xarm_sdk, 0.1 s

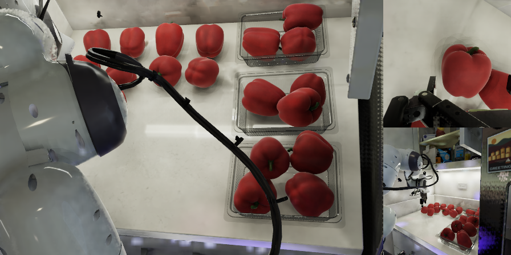R 662 298 95, 12 12 -99, 94 32 15, 87. Camera -34 -200 848, 57 18 -80, 1 -98 -21
arm.set_servo_cartesian([662.3, 298.5, 95.1, 171.1, -4.3, 109.3])
arm.set_gripper_position(850)

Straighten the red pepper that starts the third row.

arm.set_servo_cartesian([679.6, 308.8, 62.0, 173.2, -4.4, 110.7])
